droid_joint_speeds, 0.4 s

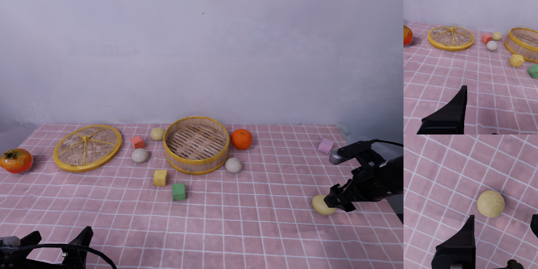R joints -10 80 -41 13 42 -40, 268 -316 88, 28 10 -96, 36 -93 1, 77. L joints -1 0 1 -3 28 -6, 169 289 123, 90 -4 -42, 1 -99 12, 100. Camera 13 26 522, 74 -1 -67, -1 -100 0

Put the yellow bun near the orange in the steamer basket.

[0.06, 0.22, 0.14, 0.11, -0.38, -0.08, 0.24, 0.00, 0.00, 0.00, 0.00, 0.00, 0.00, 0.00]
